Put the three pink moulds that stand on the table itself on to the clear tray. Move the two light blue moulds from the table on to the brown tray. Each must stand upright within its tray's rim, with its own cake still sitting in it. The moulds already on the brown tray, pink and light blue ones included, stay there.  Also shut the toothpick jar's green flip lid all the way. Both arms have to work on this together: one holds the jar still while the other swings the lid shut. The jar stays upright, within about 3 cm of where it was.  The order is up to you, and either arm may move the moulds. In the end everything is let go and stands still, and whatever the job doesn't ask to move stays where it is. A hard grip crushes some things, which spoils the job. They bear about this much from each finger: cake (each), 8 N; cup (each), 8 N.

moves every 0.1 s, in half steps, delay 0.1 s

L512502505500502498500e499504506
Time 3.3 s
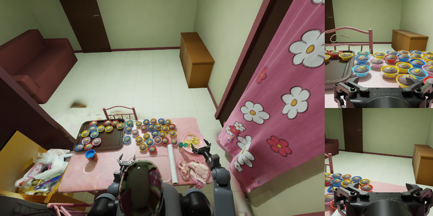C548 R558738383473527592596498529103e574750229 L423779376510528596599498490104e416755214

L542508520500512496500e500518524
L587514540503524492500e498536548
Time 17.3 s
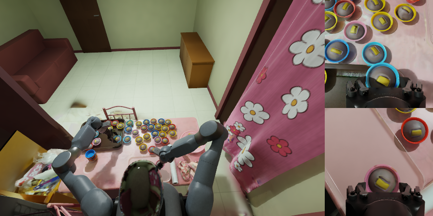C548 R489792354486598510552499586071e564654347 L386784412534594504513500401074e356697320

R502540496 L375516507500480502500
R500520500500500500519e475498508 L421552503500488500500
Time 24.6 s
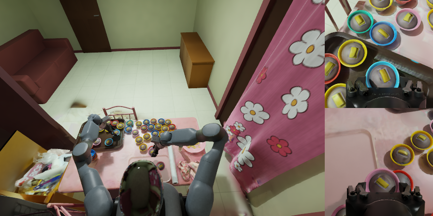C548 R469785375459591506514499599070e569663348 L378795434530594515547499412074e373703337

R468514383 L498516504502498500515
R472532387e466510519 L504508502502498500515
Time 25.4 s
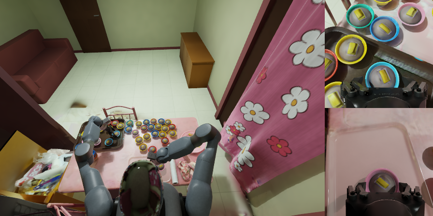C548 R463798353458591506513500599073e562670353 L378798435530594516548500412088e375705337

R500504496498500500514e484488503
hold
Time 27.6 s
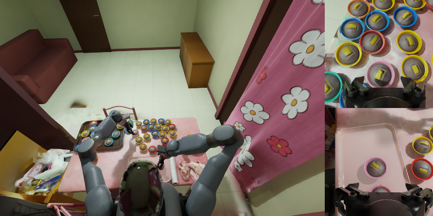C548 R481777355459591505513500599103e578649336 L423788436532594510532499405082e379700342

L494498501
L494498501
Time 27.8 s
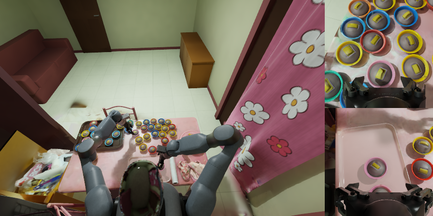C548 R480777355459591505513500599103e578649336 L422788436532594510533499406082e379700341

L494498501
L498498502
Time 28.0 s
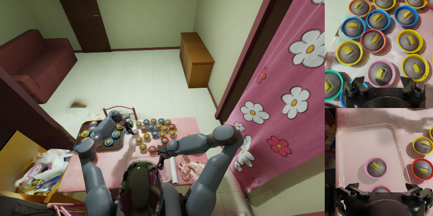C548 R480777355459591505513500599103e578649336 L422788436532594511533499406082e379700341

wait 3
L508520503
L516542505
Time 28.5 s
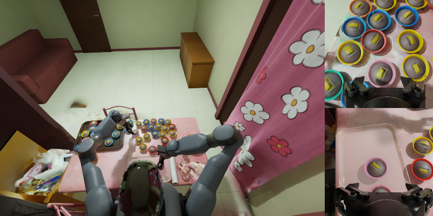C548 R480776355459591505513500599103e578648336 L422788437532594511534500406082e380700342

L520548502
L514540501
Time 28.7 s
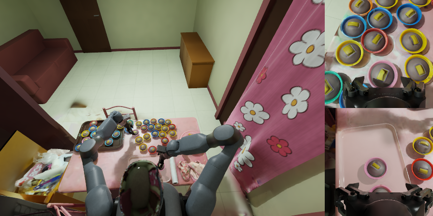C548 R480776355459591505513500599103e578648336 L423793437532594511533500406082e381702342

L510532505500500500495
L512532503500500498495
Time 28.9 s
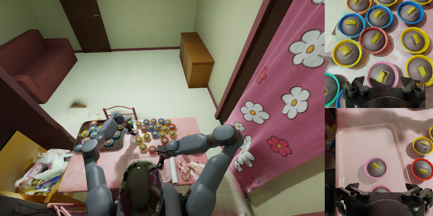C548 R480776355459591505513500599103e578648336 L424796438531594511533500406082e383704343

L510520501500500498495
L502508498500500500495
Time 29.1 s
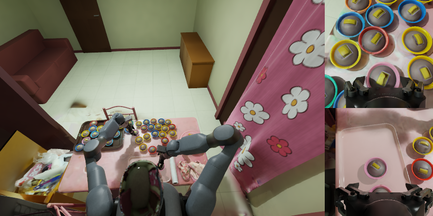C548 R480776355459591505513500599103e578648336 L425799438532594511533500406078e385705344

L502500500500500500495
L504500500500500500495
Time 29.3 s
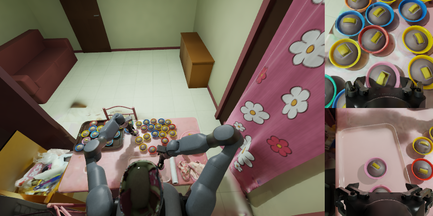C548 R480776355459591505513500599103e578648336 L425800438532594511534500406075e385706344

L502500500500500500495
hold
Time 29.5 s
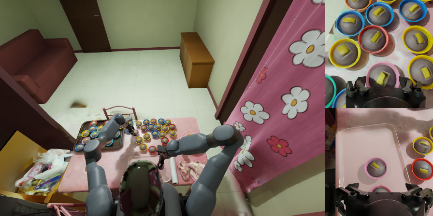C548 R480776355459591505513500599103e578648336 L425800438532594511534500406072e385706344

hold
hold
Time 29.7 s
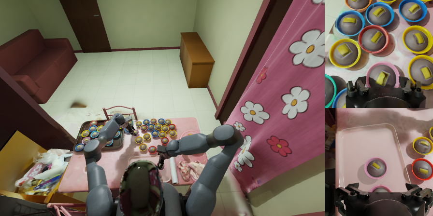C548 R480776355459591505513500599103e578648336 L425800438532594511534500406072e385706344

L502486500
L502470500
L500448500
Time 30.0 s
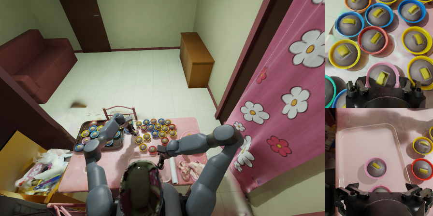C548 R480776355459591505513500599103e578648336 L426798438532594511534500406072e384705344

L498438500
L500442502
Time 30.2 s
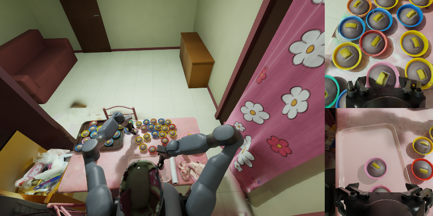C548 R480776355459591505513500599103e578648336 L426792438532594511534500406072e383702343

L500450500
L498474500
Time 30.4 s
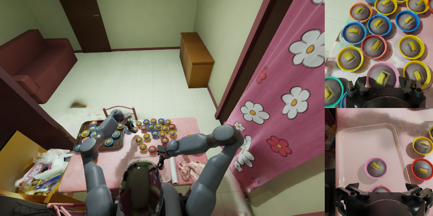C548 R480776355459591505513500599103e578648336 L426787438532594511534500406072e382700343

L498492500
hold
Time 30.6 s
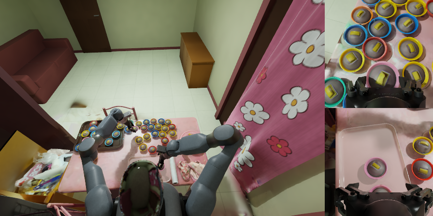C548 R480776355459591505513500599103e578648336 L426784438532594512534500406072e381698343

hold
L496502498
L496502498
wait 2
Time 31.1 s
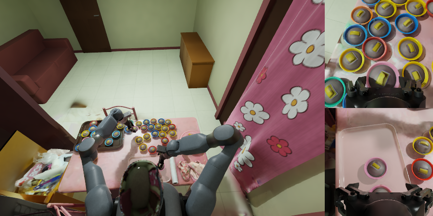C548 R480776355459591505513500599103e578648336 L426784438532594512534500406072e381698343

hold
L505502470
L510500439500502500500
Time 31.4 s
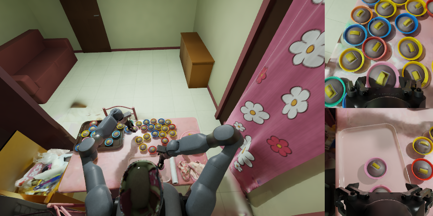C548 R480776355459591505513500599103e578648336 L425785437532594512534500406072e379698342

L525498402500506498500
L539496381500508498500
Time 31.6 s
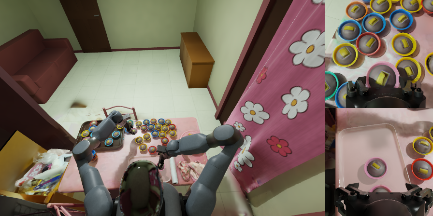C548 R480776355459591505513500599103e578648336 L425785430531594512535500406072e373698337

L542498369500510498500
L542496369500510498500
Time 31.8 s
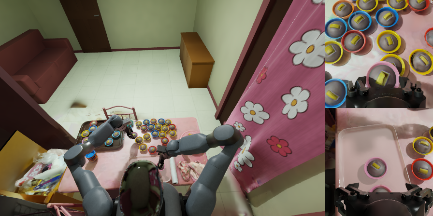C548 R480776355459591505513500599103e578648336 L427785418531594511533500406072e364698329

L538496369500510498500
L536496369500510500500
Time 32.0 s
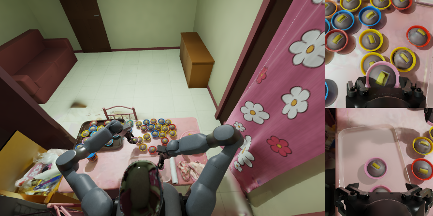C548 R480776355459591505513500599103e578648336 L431785405532594510531500405072e358696322

L530494370500508502500e468414453
L528494370500508500500
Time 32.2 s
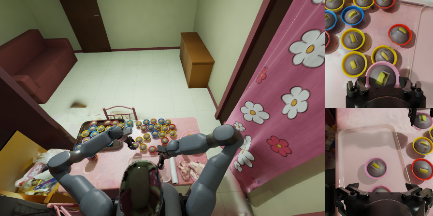C548 R480776355459591505513500599103e578648336 L433785391533594510530500404072e354689317

L528496370500508500500
L530496368500508500500e482446454
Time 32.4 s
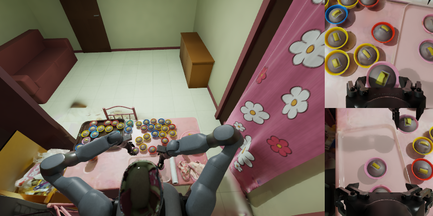C548 R480776355459591505513500599103e578648336 L436785379532594509528500404072e351683311

L530502372500508500500
L529510374500506498500
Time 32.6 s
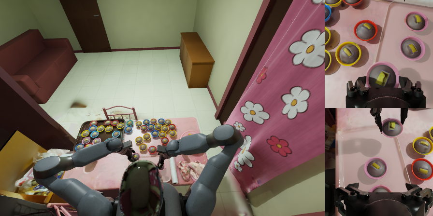C548 R480776355459591505513500599103e578648336 L438785366532594509526500403072e349678307

L521544420
L513572463e515500533
